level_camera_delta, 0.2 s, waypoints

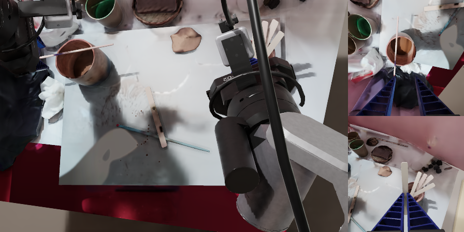R -65 708 221, -23 66 71, 95 0 31, 7. L -415 696 252, 0 100 0, 22 0 -98, 40. Camera 859, -24 95 18, 97 25 0

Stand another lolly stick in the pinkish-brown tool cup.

R515508538519500506493 L499499500500500500501
